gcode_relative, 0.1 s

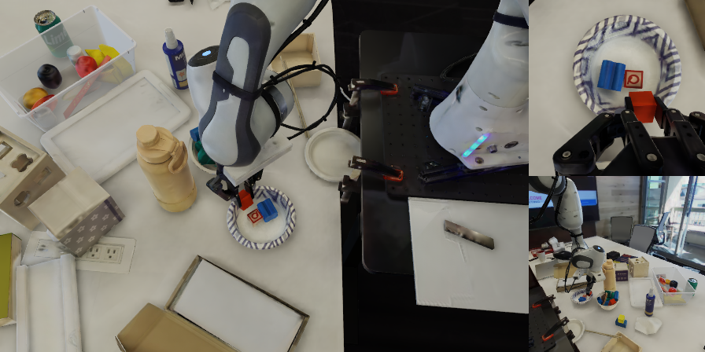R 437 127 68, -17 29 -94, 73 68 8, 29. Camera 364 511 921, 3 -46 -89, -100 -8 0

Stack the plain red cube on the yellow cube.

G91 G1 X3.7 Y-26.4 Z11.7 A-2.7 B-1.4 C-1.3 S0.0
